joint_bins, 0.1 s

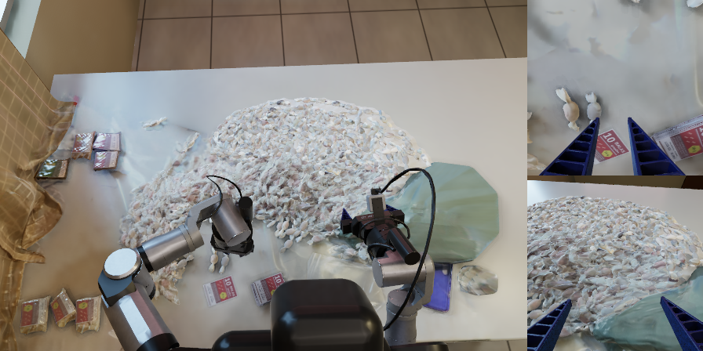R joints -10 -7 -7 -139 -14 86 -93, 438 -226 187, 81 11 -58, 14 -99 1, 103. L joints -64 48 -62 -97 71 86 40, 354 148 53, 0 0 -100, -20 -98 0, 35. Camera 22 56 1291, 43 0 -90, -4 -100 -1

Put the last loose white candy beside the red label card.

128 128 128 128 128 128 128 255 117 112 125 141 128 132 138 90
